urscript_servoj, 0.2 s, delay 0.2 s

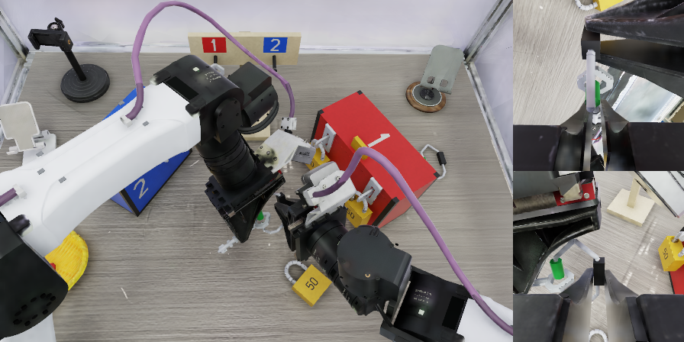R joints 58 59 28 16 27 6, 238 -58 186, 84 50 -23, 51 -86 1, 10. L joints -43 114 108 -81 29 13, 205 7 173, -31 -39 -87, -76 -44 47, 7. Camera 5 0 720, 48 -2 -88, -1 -100 2
servoj([1.0085, 1.0361, 0.4891, 0.2825, 0.4666, 0.1107]) # right
rq_move(225) # right
servoj([-0.7547, 1.9895, 1.8784, -1.4070, 0.5139, 0.2268]) # left
rq_move(233) # left

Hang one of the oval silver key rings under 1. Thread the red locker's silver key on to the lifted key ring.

rq_move(255) # right
servoj([-0.7559, 1.8881, 1.6854, -1.2273, 0.5335, 0.1818]) # left
rq_move(255) # left
